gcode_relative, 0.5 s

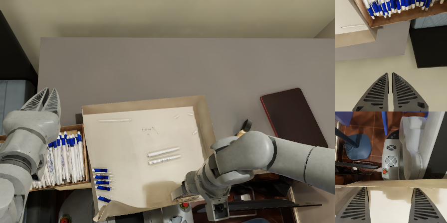R 420 -195 26, -8 0 -100, -3 100 0, 118. L 688 172 221, 83 -12 -54, 14 99 0, 10. Camera 372 27 881, 34 -19 -92, -14 -98 15

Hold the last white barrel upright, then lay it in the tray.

T1 G91 G1 X-2.2 Y0.1 Z-8.0 A0.0 B0.0 C0.0 S119.7
T2 G91 G1 X0.0 Y0.0 Z0.0 A0.0 B0.0 C0.0 S11.5
